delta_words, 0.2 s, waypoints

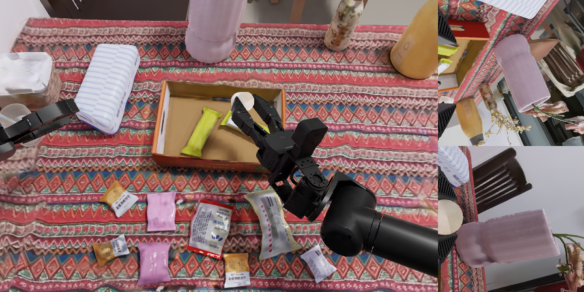R 70 709 434, -44 19 88, 87 34 36, 41. L -279 627 361, 69 32 64, 52 -84 -15, 70. Camera 877, 1 91 42, 100 -1 0

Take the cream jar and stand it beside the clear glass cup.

R left 4 up 9 near 9 tipaway 5 ccw 7 tipleft 2 close 41 L right 36 down 1 away 1 tipnear 2 cw 4 tipright 8 close 1
